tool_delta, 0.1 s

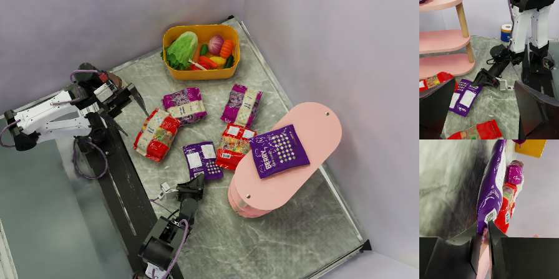R -36 1329 249, 6 34 94, 4 -94 34, 9. L -232 1021 363, 64 -5 -77, -77 6 -64, 84. Camera 1372, 0 96 29, 100 0 0

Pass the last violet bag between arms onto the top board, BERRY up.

R497547458488499502491 L471486507490490507501
